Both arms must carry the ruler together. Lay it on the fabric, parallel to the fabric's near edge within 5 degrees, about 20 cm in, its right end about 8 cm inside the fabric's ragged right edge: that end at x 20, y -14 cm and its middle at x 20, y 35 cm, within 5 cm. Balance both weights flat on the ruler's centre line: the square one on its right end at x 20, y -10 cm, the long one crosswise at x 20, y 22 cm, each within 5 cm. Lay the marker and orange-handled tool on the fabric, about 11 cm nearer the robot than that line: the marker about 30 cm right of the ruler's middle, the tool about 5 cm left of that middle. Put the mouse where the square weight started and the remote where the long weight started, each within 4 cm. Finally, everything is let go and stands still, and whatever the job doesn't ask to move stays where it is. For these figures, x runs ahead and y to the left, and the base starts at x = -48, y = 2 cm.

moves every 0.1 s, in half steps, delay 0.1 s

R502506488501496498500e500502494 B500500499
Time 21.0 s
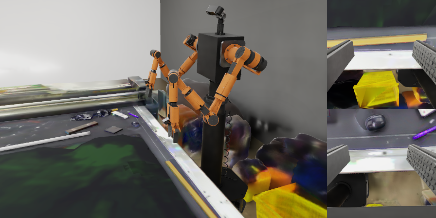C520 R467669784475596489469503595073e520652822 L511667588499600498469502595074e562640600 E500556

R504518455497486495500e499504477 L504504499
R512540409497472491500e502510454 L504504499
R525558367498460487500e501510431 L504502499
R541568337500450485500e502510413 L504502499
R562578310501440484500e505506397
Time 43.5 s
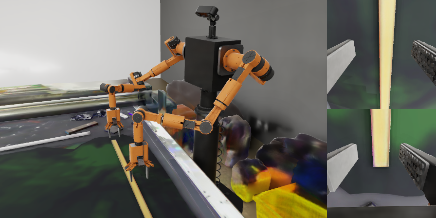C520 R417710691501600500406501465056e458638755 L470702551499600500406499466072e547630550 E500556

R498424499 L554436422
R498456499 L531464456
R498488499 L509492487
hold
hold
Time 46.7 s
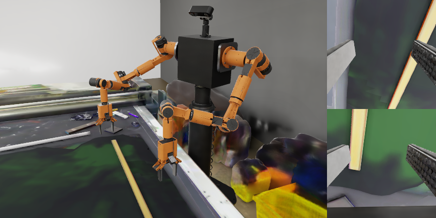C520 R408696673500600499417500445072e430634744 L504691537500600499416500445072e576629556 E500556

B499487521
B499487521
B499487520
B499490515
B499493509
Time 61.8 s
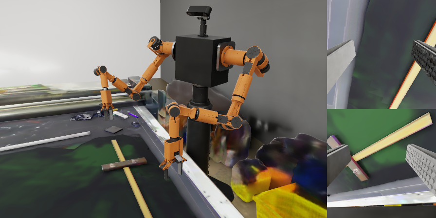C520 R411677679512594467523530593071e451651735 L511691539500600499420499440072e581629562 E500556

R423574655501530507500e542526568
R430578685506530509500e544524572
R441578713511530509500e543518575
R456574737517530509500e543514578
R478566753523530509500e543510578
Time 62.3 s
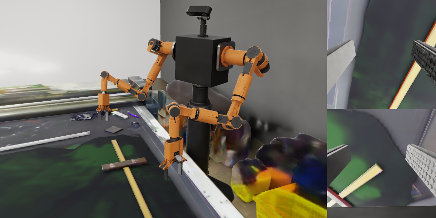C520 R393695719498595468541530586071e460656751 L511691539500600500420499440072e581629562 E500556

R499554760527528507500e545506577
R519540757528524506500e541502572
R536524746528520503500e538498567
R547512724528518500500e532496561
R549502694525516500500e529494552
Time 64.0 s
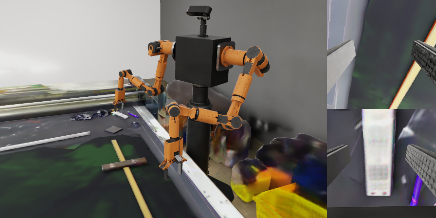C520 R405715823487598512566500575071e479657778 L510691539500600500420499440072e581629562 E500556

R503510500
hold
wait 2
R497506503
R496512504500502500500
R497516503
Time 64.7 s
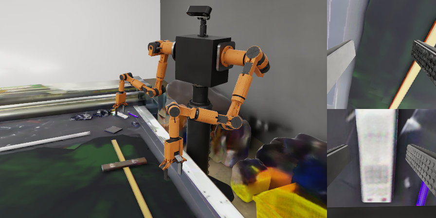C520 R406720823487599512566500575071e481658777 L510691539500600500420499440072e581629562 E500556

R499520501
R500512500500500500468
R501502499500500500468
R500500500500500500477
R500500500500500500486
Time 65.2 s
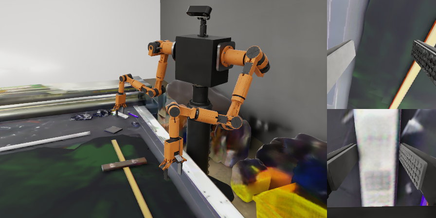C520 R405722824487598512566500575055e481658776 L510691539500600500420499440072e581629562 E500556

R500500500500500500486
R500502500500500500486
R500490500
R500480500
R500454500
R500432500
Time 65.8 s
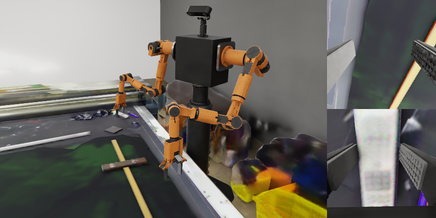C520 R406720823488599512566500575055e480658777 L510691539500600500420499440072e581629562 E500556

R480426486499490501490
R465426467497480503490
R456426462496478504490
R456426462493478504490
R459428462494476503490
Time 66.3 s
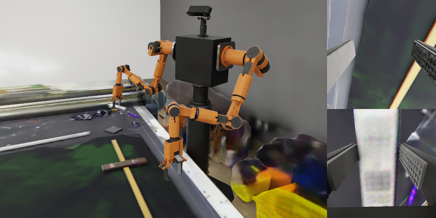C520 R399701817485599507556503583055e473655782 L510691539500600500420499440072e581629562 E500556

R456426462496476504490
R473456479497486503490
R492488494
hold
hold
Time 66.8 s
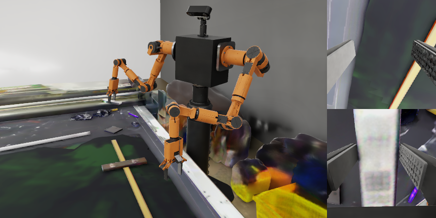C520 R392689811482598502545507589055e464651785 L510691539500600500420499440072e581629562 E500556

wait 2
R490502493500496500490e497500497
R469510472499486501490e486498494
R439522442497472503490e473496487
R414530413496460504490e460492483
R397536391496450504490e448486482
R391540377496444504490e441482480
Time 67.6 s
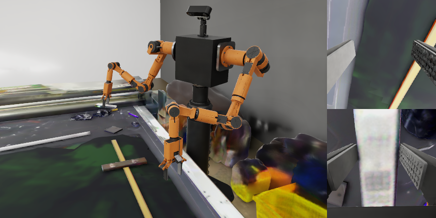C520 R378695797481598495522509597055e459650783 L510691539500600499420499440072e581629562 E500556

R396542370499442504490e436478479
R405546374501442504490e438474480
R415550387504446504490e438472483
R428550408506452503490e441470486
R439550433506456503490e443468489
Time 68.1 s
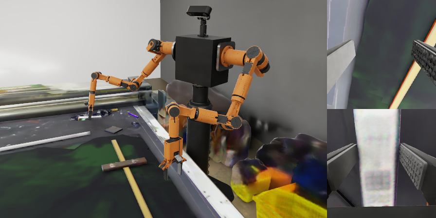C520 R354708765484598486469508595055e443644778 L510691539500600499420499440072e581629562 E500556

R453548459508464503490e453470493
R462542479510472501490e459472496
R469534494510478501490e465474496
R476524504507486501490e476480499
R487514507503492500490e486488500
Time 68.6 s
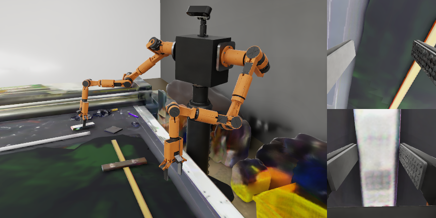C520 R344720757486598489443501582054e432637776 L510691539500600499420499440072e581629562 E500556

R494504503e494496500
hold
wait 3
R500502500
R500504500
R500504500
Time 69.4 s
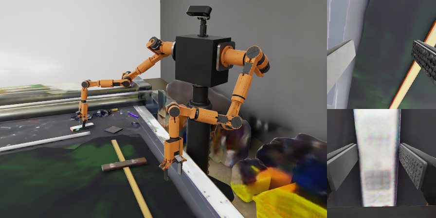C520 R343722757486599490441500581054e430636776 L510691539500600499420499440072e581629562 E500556

hold
R500504500
R500506500
R499506501
R500504500
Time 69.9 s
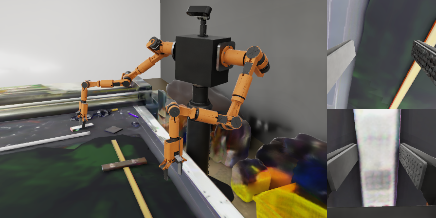C520 R342722758486598490441500581054e430636776 L510691539500600499420499440072e581629562 E500556

R500502500
R500504500
R500506500
R500500500
R500500500
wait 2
R500502500500500500519
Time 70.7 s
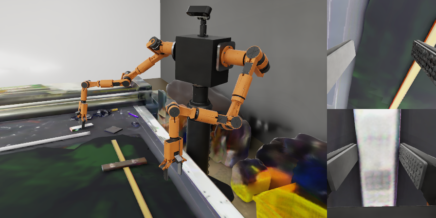C520 R341722757485598490441500581055e430635775 L510691539500600499420499440072e581629562 E500556

R500502500500500500519
R501502501500500500516
R501500501500500500505
hold
hold
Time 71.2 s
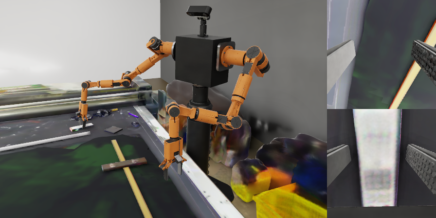C520 R342723758486598490441500581071e430636776 L510691539500600499420499440072e581629562 E500556

hold
R500464500
R500428500
R517410506496510499472
R537408511493522496472
R545408514493524496479
R542406514492524497500
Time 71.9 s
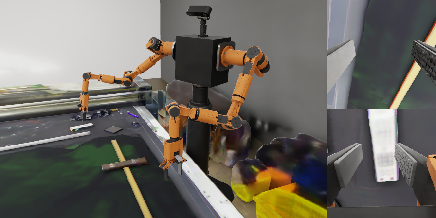C520 R347703758487598488450504586042e432635781 L511691539500600499420499440072e581629562 E500556

R544406516492524497500
R544406516492524497500
R542406514490524496500
R544406513490522496500
R544404513492524497500
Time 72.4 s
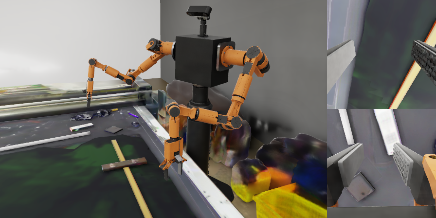C520 R359678761487597482472514595041e435634788 L511691539500600499420499440072e581629562 E500556

R542404514492524497500
R523446509496512499500
R504486501
hold
hold
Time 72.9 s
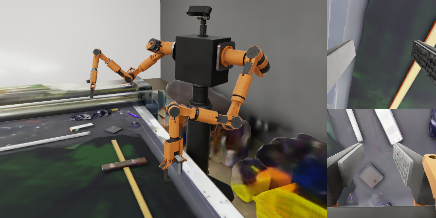C520 R365663764485597480484518597041e435633790 L510691539500600499420499440072e581629562 E500556

hold
R504510501499504499500e507506499
R516538504496512496500e527526493
R534574514493522493500e557550489
R556608534490534490500e588566489
R585632565493546487500e617574491
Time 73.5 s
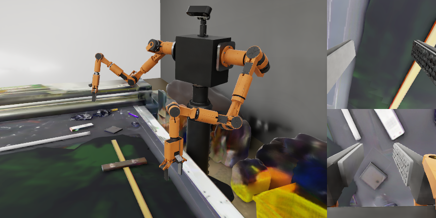C520 R369674766486596477497522597041e443639789 L511691539500600500420499440072e581629562 E500556

R617648604499556482500e641570495
R649650640504564479500e658558501
R678636667511566477500e667542507
R700612680517564477500e661522510
R697580671521556479500e643508508
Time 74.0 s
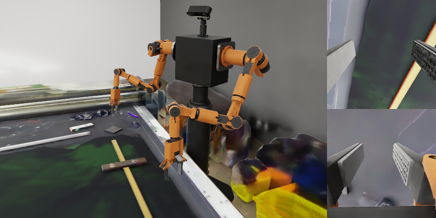C520 R405709799492599487551515585041e479653788 L511691539500600500420499440072e581629562 E500556

R666548640520544483500e610498506
R606522584513526490500e566496505
R544508533504510496500e527498502
R508502506
hold
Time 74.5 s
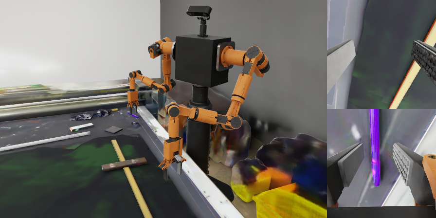C520 R435718824501600500574499568041e501654789 L510691539500600500420499440072e581629562 E500556

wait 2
R504500490500498500500
R509500480500494500500
R507506487
R501512496
R500518500
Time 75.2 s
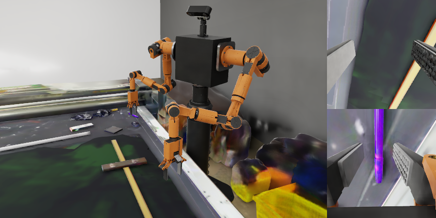C520 R435719822500600500572500569041e502654788 L510691539500600500420499440072e581629562 E500556

R500524500
R500516500500500500460
R500504497500500500460
R500500500500500500471
R500500500500500500488
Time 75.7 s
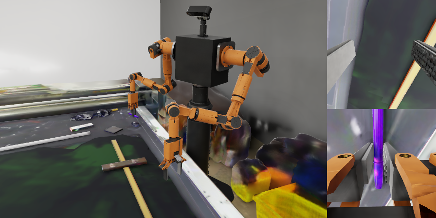C520 R436722822500600500572500569013e503654788 L510691539500600500420499440072e581629562 E500556

R499500499500500500488
R499500499500500500488
R500490500
R500480500
R500454500
R499432499
R486424472493486501490
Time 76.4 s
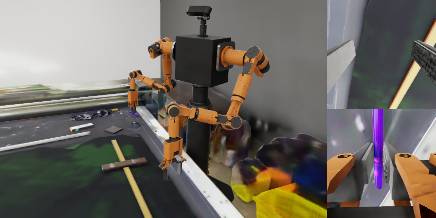C520 R436716821500600500572500570013e502654789 L510691539500600500420499440072e581629562 E500556

R475426446487472501490
R470426436486468503490
R469426435486468503490
R482456462490482501490
R494488492
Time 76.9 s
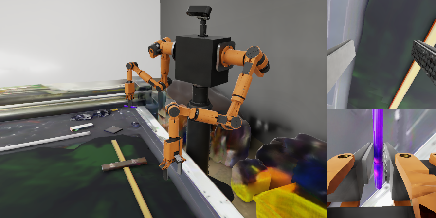C520 R430697808500599489554509584013e494651795 L510691539500600500420499440072e581629562 E500556

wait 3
R497500494e499502499
R493506482500496500490e497504494
R490512465497492500490e494506489
R485516445496488499490e489508483
R480520426493486499490e486510477
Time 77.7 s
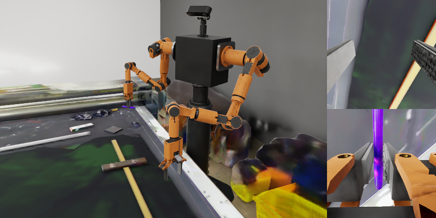C520 R428698802501599487550511586013e492652794 L510691539500600500420499440072e581629562 E500556

R478522409492482500490e485512473
R478524392490478499490e483514469
R480524378490474499490e479514465
R482522366490472499490e477516460
R486520356492470500490e475514458
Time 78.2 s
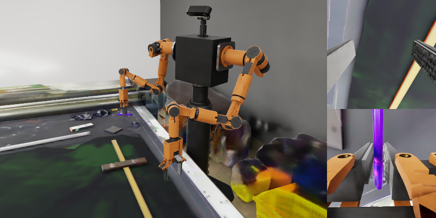C520 R423704775506598480532517593013e487655786 L510691539500600500420499440072e581629562 E500556

R492518347490468501490e475514455
R499514343490466501490e473512453
R507510340492464500490e469512452
R516506340493462501490e468510450
R524502343493462504490e469508452
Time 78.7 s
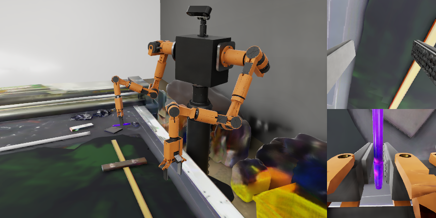C520 R423708734513596475502525597013e480659774 L510691539500600500420499440072e581629562 E500556

R530500349494462506490e469506452
R538500357497460506490e465504450
R544500366497462506490e463502452
R548500378499462507490e465500453
R551502390503462508490e463498455
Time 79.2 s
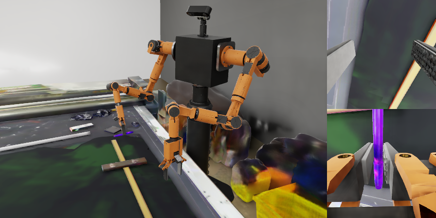C520 R433709697517596477467528590013e472660762 L510691539500600500420499440072e581629562 E500556

R551504404504464510490e462496456
R551506418504466510490e465494462
R547510431504468510490e465492465
R543514444506468511490e465490467
R537516455507470513490e466490469
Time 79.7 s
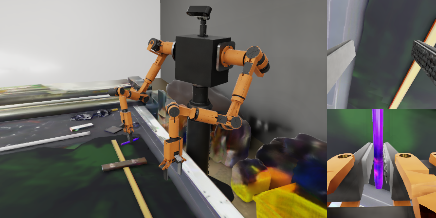C520 R447711674515598486438520576013e462658752 L510691539500600500420499440072e581629562 E500556

R531516466507474513490e468488470
R524518476507478513490e469488474
R518520482508480511490e470488476
R513518487507482510490e475488477
R508516492507484510490e477490483
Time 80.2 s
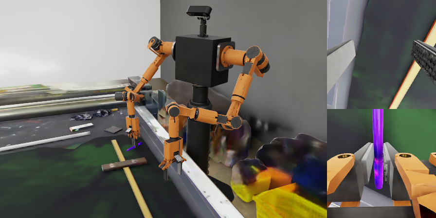C520 R454716667506600495421508561013e454656745 L510691539500600500420499440072e581629562 E500556

R506514497506486508490e480490486
R503510497504490507490e484492490
R501508499503494506490e489494491
R500504500e493496496
Re499498499
